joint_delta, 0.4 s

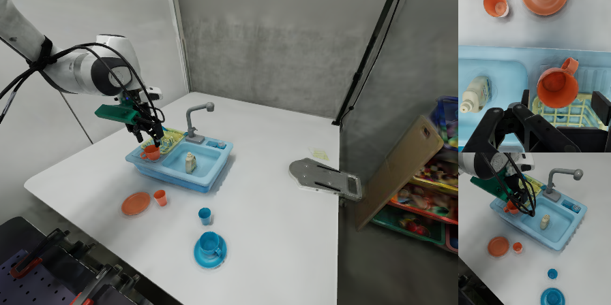R joints 8 28 3 -121 -2 147 8, 567 118 173, -1 1 -100, -10 100 1, 77. Camera 212 -390 564, 70 34 -63, 43 -90 0

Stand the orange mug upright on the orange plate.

R510505494505491501524499
